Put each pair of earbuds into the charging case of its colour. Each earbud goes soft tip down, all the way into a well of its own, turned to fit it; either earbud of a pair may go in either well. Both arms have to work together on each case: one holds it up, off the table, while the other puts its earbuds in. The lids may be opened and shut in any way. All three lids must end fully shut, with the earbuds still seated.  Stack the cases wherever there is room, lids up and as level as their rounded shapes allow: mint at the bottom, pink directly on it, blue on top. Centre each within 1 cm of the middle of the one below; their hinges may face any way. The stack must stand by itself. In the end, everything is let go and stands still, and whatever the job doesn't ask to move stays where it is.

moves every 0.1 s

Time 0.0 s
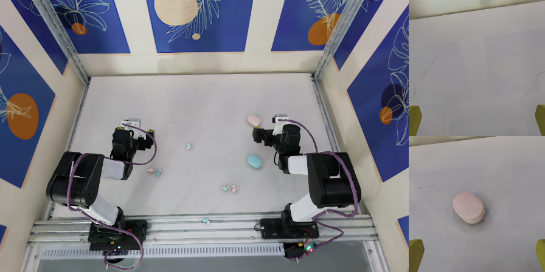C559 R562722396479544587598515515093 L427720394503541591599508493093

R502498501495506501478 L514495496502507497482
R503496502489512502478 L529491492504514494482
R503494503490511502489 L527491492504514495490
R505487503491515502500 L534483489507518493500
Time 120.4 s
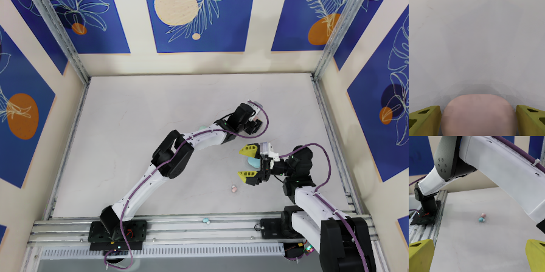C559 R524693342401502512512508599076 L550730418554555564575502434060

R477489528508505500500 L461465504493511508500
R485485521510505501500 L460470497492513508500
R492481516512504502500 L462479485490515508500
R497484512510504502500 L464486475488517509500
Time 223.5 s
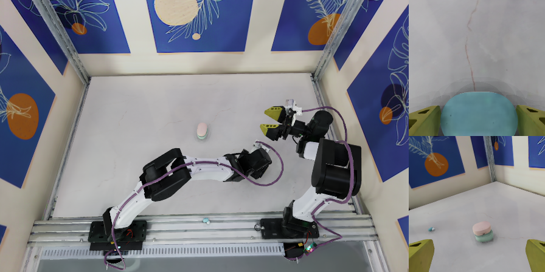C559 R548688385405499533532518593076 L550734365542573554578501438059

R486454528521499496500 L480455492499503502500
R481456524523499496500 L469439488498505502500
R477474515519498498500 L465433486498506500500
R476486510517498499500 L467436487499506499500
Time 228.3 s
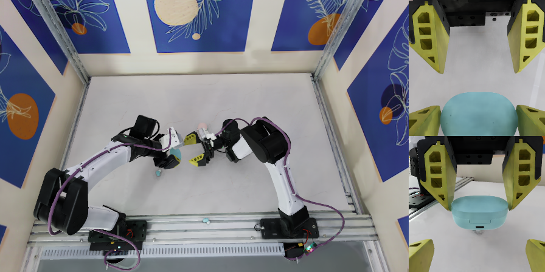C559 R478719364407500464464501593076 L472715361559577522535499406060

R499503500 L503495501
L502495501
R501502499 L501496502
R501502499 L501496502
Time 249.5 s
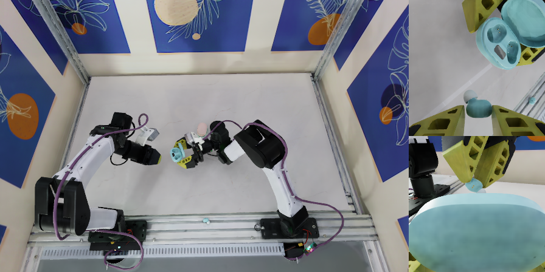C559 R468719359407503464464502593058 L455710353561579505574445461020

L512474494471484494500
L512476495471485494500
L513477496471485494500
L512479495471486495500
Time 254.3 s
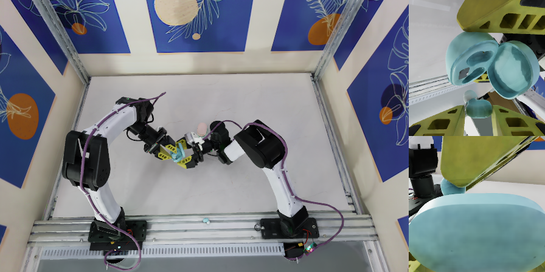C559 R468719359407503464464502593058 L470707356569565467571451551020

L505515503
L504513502
L504510502
L504508501
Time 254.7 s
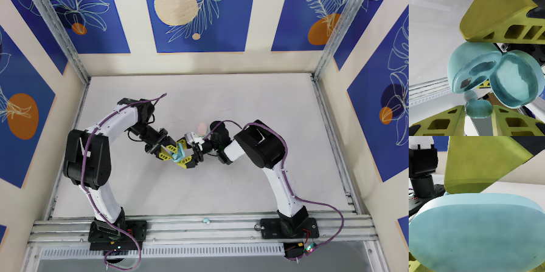C559 R468719359407503464464502593058 L470709356569565467571451551020

L504508501
L503508501
L503508501
L503506501
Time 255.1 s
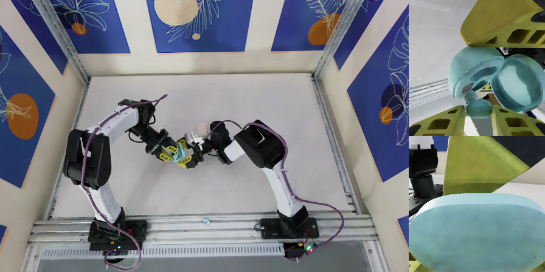C559 R468719359407503464464502593058 L470710356569565468571451551020

L502503501
L501502501
hold
hold
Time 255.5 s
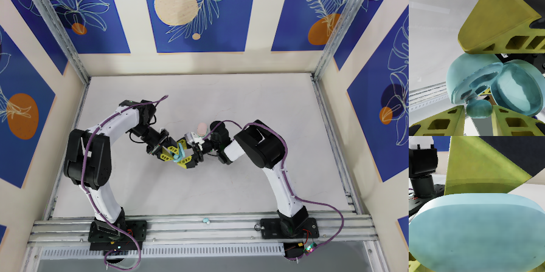C559 R468719359407503464464502593058 L471711356569565468571450550020

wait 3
L500499499500500501500
L501499498501499503500
L501499498501499503500
hold
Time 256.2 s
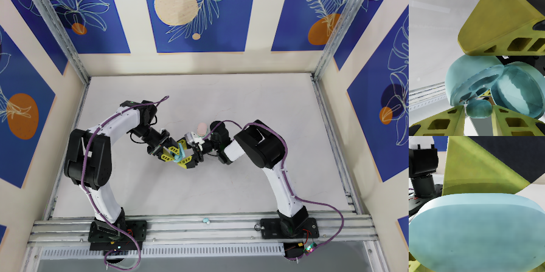C559 R468719359407503464464502593058 L471711356569565468570451551020

L499497500
L499497500503501502500
L499497499503501502500
L499497499503501501500
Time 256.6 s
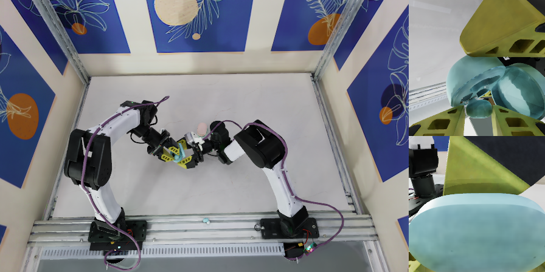C559 R468719359407503464464502593058 L471711356568566468571452552020

L499497500
L499497500
L499497500
hold
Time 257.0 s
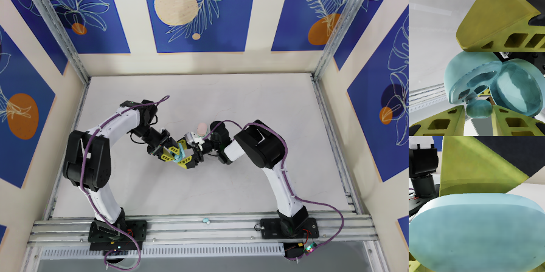C559 R468719359407503464464502593058 L471711356568567469571451550020

hold
hold
hold
L499500500500500500514
L499500500500500500507
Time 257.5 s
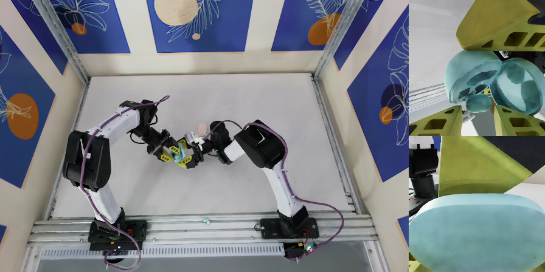C559 R468719359407503464464502593058 L471711356567567469571451550027

hold
hold
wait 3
L499497501
L497495501
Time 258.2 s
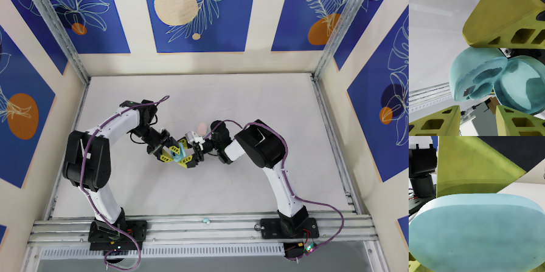C559 R468719360407503464464502593058 L471711356567567469572451550027

L493488500501502499509
L489481498502503498509
L488474490506507496505
L489471481510511494500
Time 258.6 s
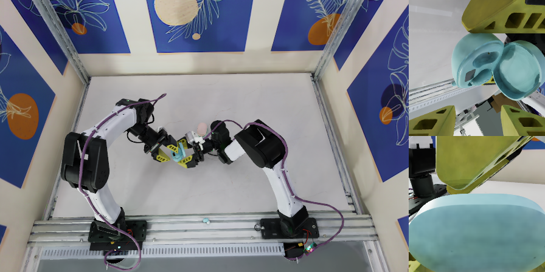C559 R468719360407503464464502593058 L469707355568567469572447545035

L494474470514515492500
L496479464515518491500
L499489461513520491500
L502493463513521491500
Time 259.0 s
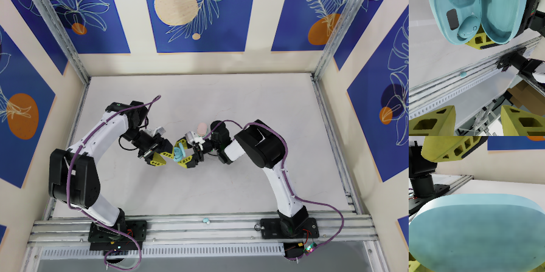C559 R468719359407503464464502593058 L467700346568568471573436522035

L505497465513522491500
L506498466514523491500
L506500469514523491500
L506502472514523491500
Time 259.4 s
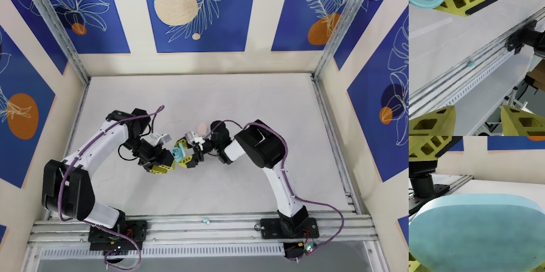C559 R468719359407503464464502593058 L469700337566568467570429495035

L507504474514523491500
L507505476514524491500
L508507479515524491500
L508508482516524491500
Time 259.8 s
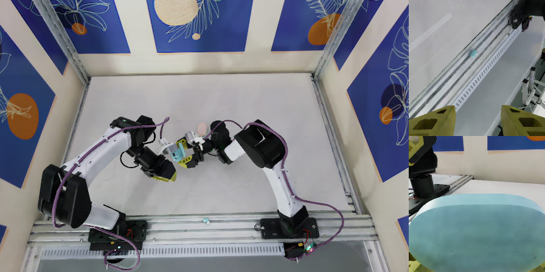C559 R468719359407503464464502593058 L471701328562568460561427470035

L509510484517524491500
L509511487518524490500
L509512489518524490500
L509513490518524491500
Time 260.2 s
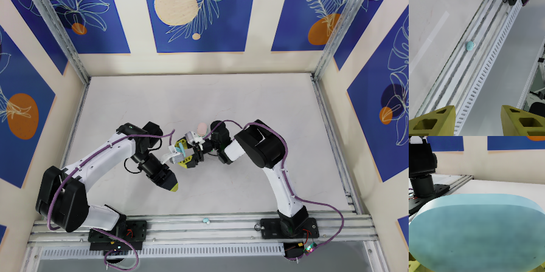C559 R468719359407503464464502593058 L473703322558568455545427448035

L509514491518525491500
L509515492518525491500
L509516494518525491500
L509517494517525491500
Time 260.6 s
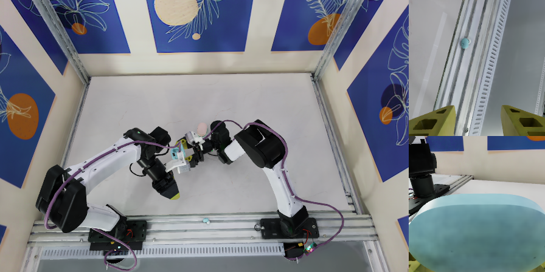C559 R468719359407503464464502593058 L476706317552570452523434429035

L510517495517525491500
L510519495516525491500
L511520496515525491500
L511521496514525492500
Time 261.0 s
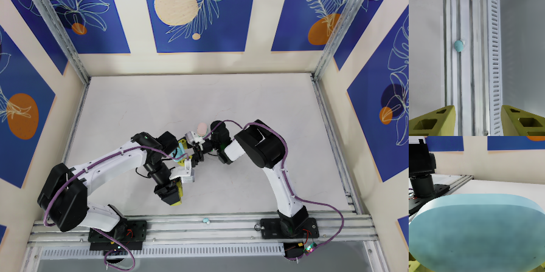C559 R468719359407503464464502593058 L479709314547572450498444417035

L511521497514525492500
L511521497514525491500
L512521498514525491500
L513521498514526491500
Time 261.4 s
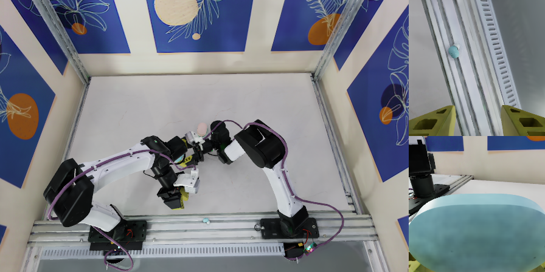C559 R468719359407503464464502593058 L482712311541575447473455415035

L513521498514526491500
L514520499514526490500
L516519501514526489500
L517518503513526489500
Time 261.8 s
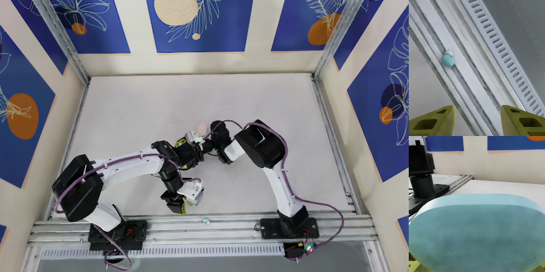C559 R468719359407503464464502593058 L484717308534577446448467421035

L519517505513526488500
L520515506513526487500
L521514507513526487500
L521515507513526487500
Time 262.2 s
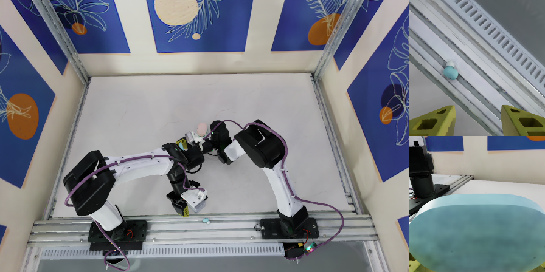C559 R468719359407503464464502593058 L488721307529579446427481434035

L521516508512526488500
L519517508511525488500
L515514507509519491500
L512515505507513494500
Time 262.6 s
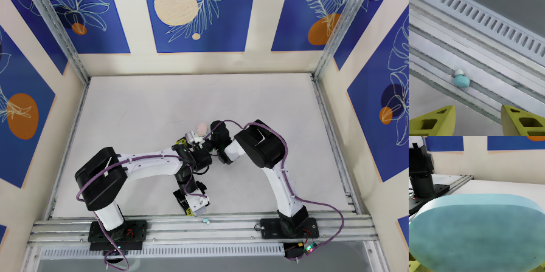C559 R468719359407503464464502593058 L492724307525581446414494450035

L510515504505509496500
L510516504504506497500
L509517503503505498500
L508517502503504499500
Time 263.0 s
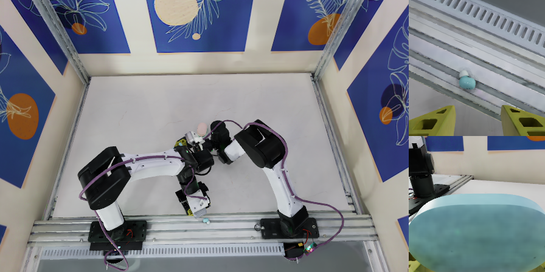C559 R468719359407503464464502593058 L493726308526581447411499455035

L507519501502504500500
L505518500502504500500
L503516500502503501500
L501513500501502501500
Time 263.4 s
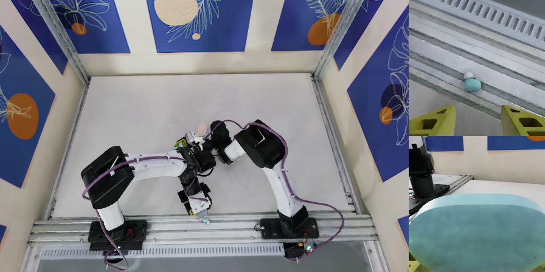C559 R468719359407503464464502593058 L495727308526581448410501457035

L500513500501502502500
L499512500501502503500
L499512500500501503500
L500510500
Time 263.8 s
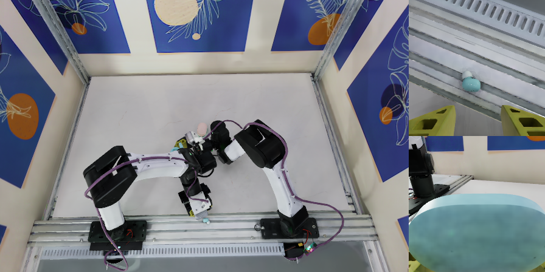C559 R468719359407503464464502593058 L495729308524582448409500458035

L500506500
L500503500
hold
hold
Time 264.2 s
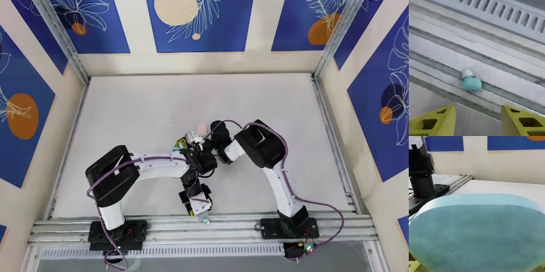C559 R468719359407503464464502593058 L495730308524582448409500458035

hold
L503505495
L507508491
L507508492
L508507493500498500495
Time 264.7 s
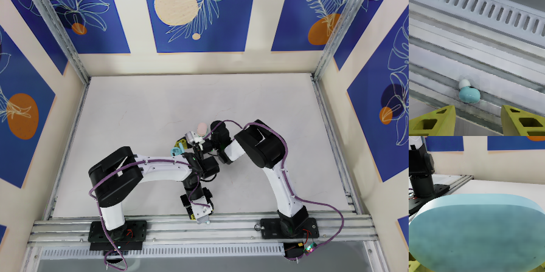C559 R468719359407503464464502593058 L496733305522582448408500461034

L508507496500496500495
L508506496500496500500
L507507497500496501500
L506507499500496501500
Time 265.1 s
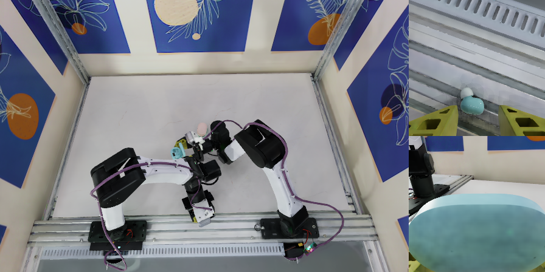C559 R468719359407503464464502593058 L498735303523582448408500460031

L505506500499496501500
L503507501499497501500
L503508501
L502506501
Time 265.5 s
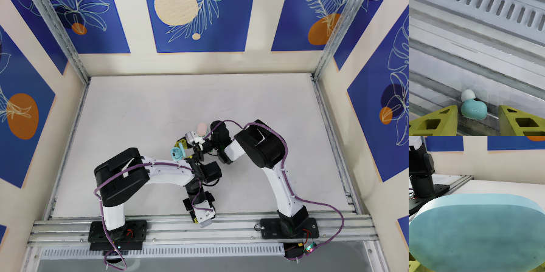C559 R468719359407503464464502593058 L498738303523582448409500459031

L502503501
L502500501
L502500501
L502500501
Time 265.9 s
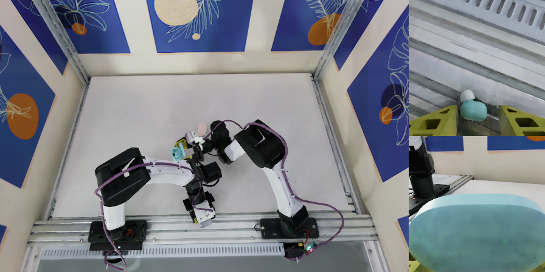C559 R468719359407503464464502593058 L498738303523582448409499459031

L502500501
hold
hold
hold
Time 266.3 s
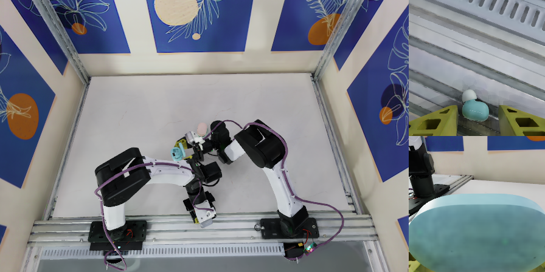C559 R468719359407503464464502593058 L498738304523582448409499458031

L501500500500500499495
L501500500500500499495
L500500500500500500493
L499500500500500500493
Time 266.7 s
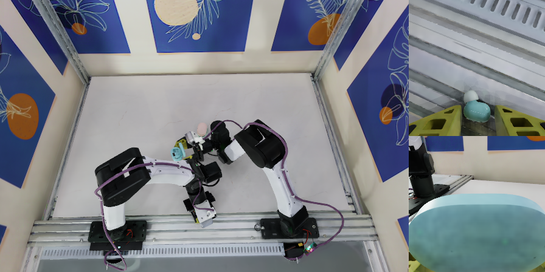C559 R468719359407503464464502593058 L499738303524582448410500457023

L499500500500500500493
L499500500500500500493
L499500501501500500493
L499500501501500500495
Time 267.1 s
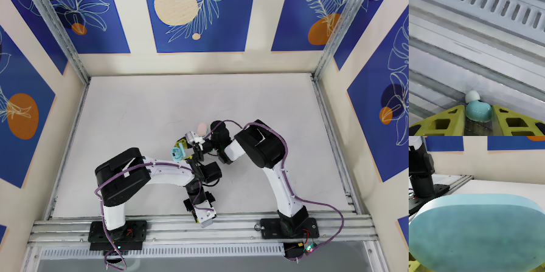C559 R468719359407503464464502593058 L499738303524582448410500457019

L499500501501500500495
L499500501501500500506
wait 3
R500502501506500502490 L497489502500498501500
R500503502511500505490 L496477502500496502500
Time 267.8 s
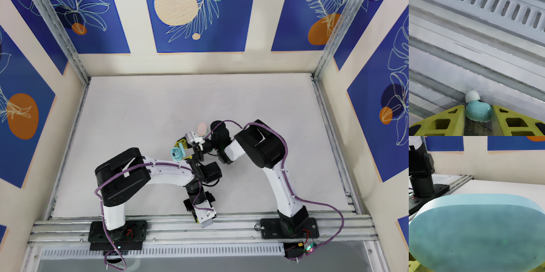C559 R468719359407503464464500593058 L499738303524582448410499457019

R501504503516500507490 L490468504498489504500
R501506504519500509490 L484460505497484505500
R501507504514500506490 L479459507495478507500
R502506503509500504490 L473464507492474509500
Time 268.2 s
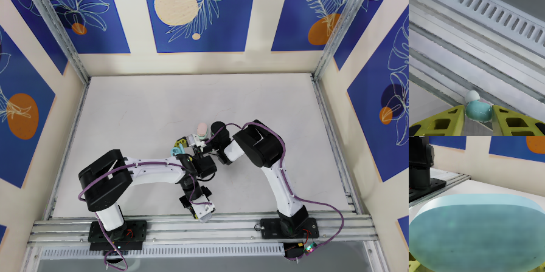C559 R468720360407502464464484592058 L496729306531582452417499444019

R502504502505500502490 L472469505490473511500
R502504502503500501490 L473471504489472511500
R502505502 L475471505489472510500
R502505502 L476472505489472509500
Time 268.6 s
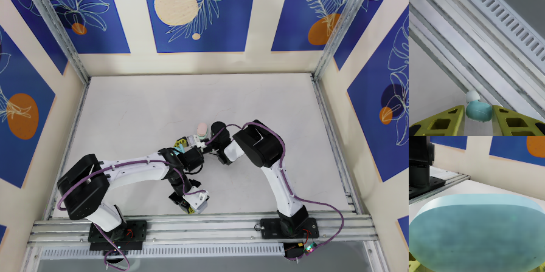C559 R468720360407501464465481592058 L490722310538582457436489424019

R501505501 L477474506489472509500
R501504501 L478475506488473509500
R501502501 L480477507488473508500
L480478508488473508500
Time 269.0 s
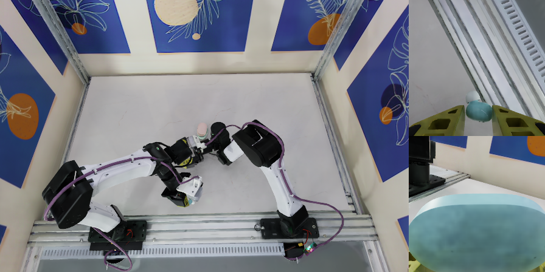C559 R468721360407502464465480591058 L485717315544582462460480411019

L482478509489473508500
L483478510489473508500
L484479513489473508500
L486478516490472507500
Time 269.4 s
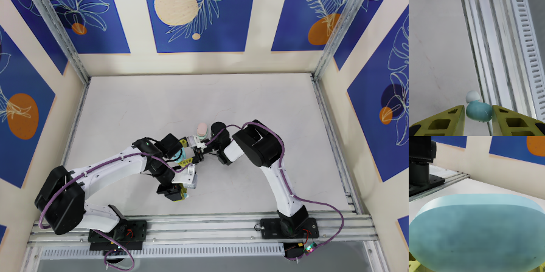C559 R468721360407502464465480592058 L480714320547582466487468406019

L488476520491472507500
L490474522492473507500
L490474524492473507500
L489476523492473507500
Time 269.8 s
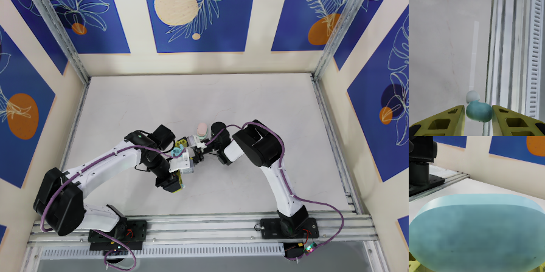C559 R468721360407502464465480592058 L477710328550582473515461409019

L488479522491474508500
L488481522490474508500
L489482523489474508500
L488484523488473509500
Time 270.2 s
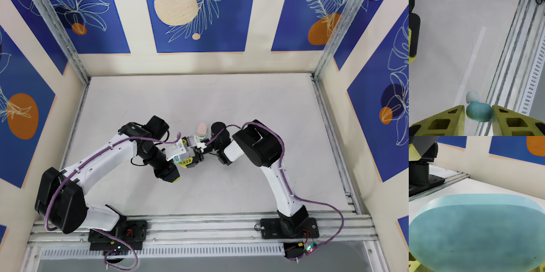C559 R468721360407502464465480592058 L474707336551583478540455420019

L488485521488474509500
L488485521488474508500
L488485520487474508500
L488485520487474508500
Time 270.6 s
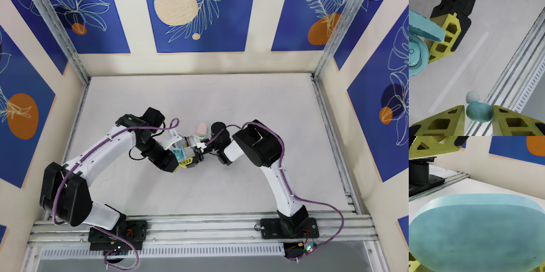C559 R468721360407502464465480592058 L472705343550584481561450439019

L488486519486474508500
L487487518486474508500
L487488517486474508500
L487488516486474508500
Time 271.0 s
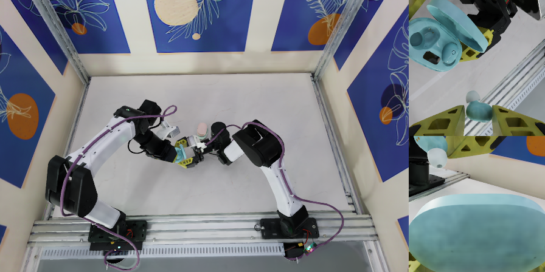C559 R468721360407502464465480592058 L469704350549585483577448463019

L487488515486474508500
L487488515486474508500
L487489515485474507500
L488490514485474507500
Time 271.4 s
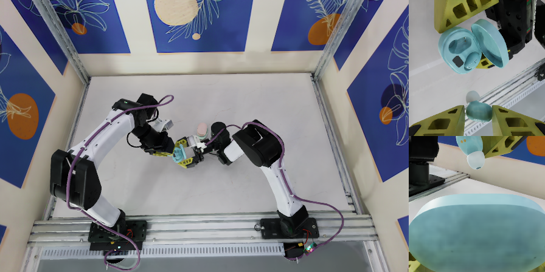C559 R468721360407502464465480592058 L466703355549586484586450490019

L492494512487478507500
L495497510489482506500
L497497507493488504500
L499498505496492503500
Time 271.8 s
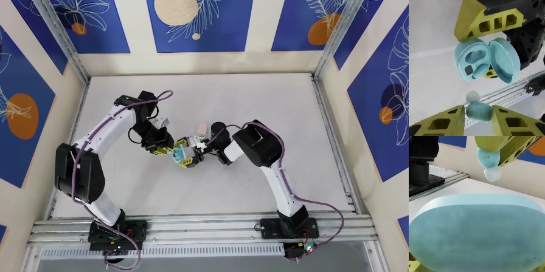C559 R468721360407502464465481592058 L465705358548586482588453509019

L500497506498495502500
L501498507500497502500
L503499508
L505499509
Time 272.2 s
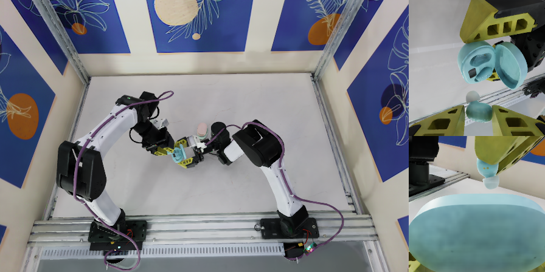C559 R468721360407502464465481592058 L465706358547586481588455514019

L505499511503499501500
L505498510503499500500
L504496508503500500500
L503494507504500500500
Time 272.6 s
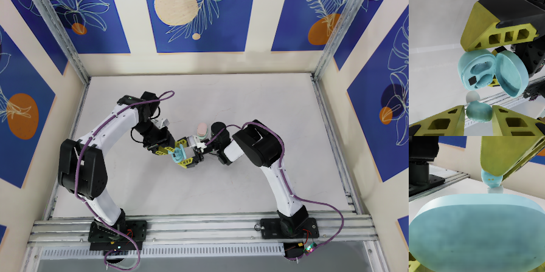C559 R468721360407502464465481592058 L466708359547586481588455515019

L503494506503500500500
L503494505503501500500
L502494505503501500500
L502494505503501500500
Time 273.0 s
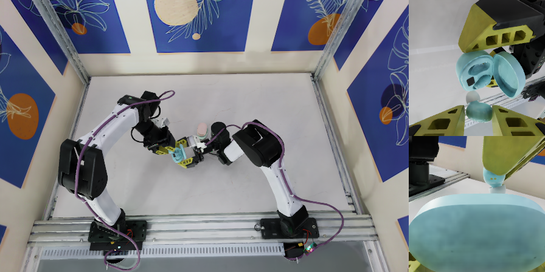C559 R468721360407502464465481592058 L466707360547586482588455515019

L501495504
L501497502
hold
hold
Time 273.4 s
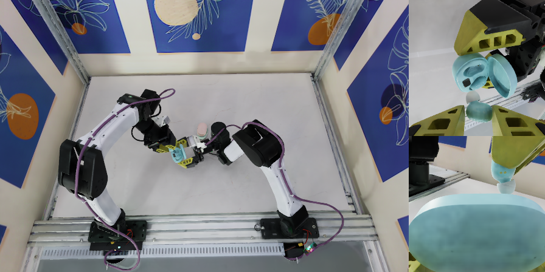C559 R468721360407502464465481592058 L467706361547587484588455513019

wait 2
L502505500
L503509501499499501500
L504511502
L504512503
L503512503499498500500
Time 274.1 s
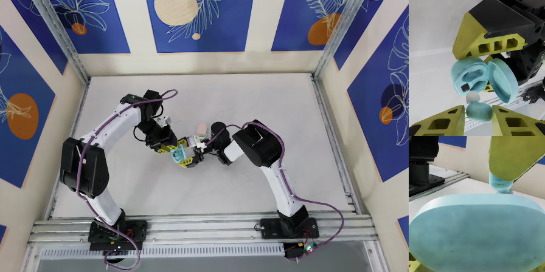C559 R468721360407502464465481592058 L468708362546587483588455514019

L503513502
L502512500
L502513499
L501514498
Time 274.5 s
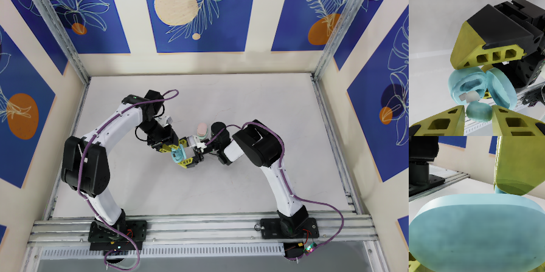C559 R468721360407502464465481592058 L469709363547587484588455515019

L500513498
L500511497
L500508497
L499508496
